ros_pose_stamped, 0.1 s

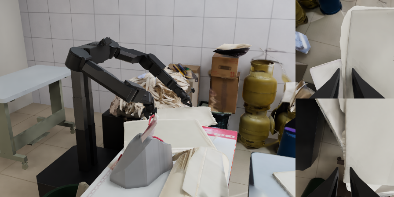R 373 91 -81, 7 13 -99, 96 28 10, 20. L 579 464 -70, 63 15 -76, 25 -97 2, 20. Camera 993 -1667 769, -32 88 -34, 94 34 0
right_pose: {position: {x: 0.3734, y: 0.0912, z: -0.0812}, orientation: {x: -0.597, y: -0.799, z: -0.073, w: 0.013}}
right_gripper: {position: 0.0196}
left_pose: {position: {x: 0.5790, y: 0.4642, z: -0.0699}, orientation: {x: -0.930, y: -0.123, z: -0.346, w: 0.034}}
left_gripper: {position: 0.0205}

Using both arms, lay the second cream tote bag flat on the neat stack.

right_gripper: {position: 0.0210}
left_pose: {position: {x: 0.5782, y: 0.4594, z: -0.0708}, orientation: {x: -0.931, y: -0.118, z: -0.344, w: 0.027}}
left_gripper: {position: 0.0212}
